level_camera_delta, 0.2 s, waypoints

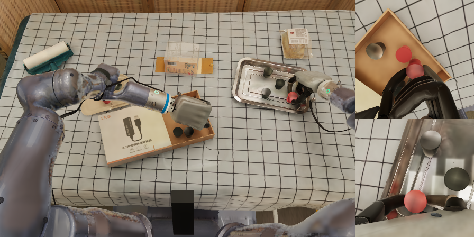R 368 842 452, -41 89 -19, -8 18 98, 23, tips -1 98 111, -16 120 140, -25 79 102, -36 79 79, -53 78 71. L 46 810 374, 0 100 0, 90 0 -43, 23, tips 32 94 112, 60 115 132, 54 77 86, 61 79 67, 72 81 52. Camera 860, -1 91 41, 100 2 0

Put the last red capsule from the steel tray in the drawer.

R500500500500500500477i500499500m500500500 L501520496500500500477t500500500i500500500
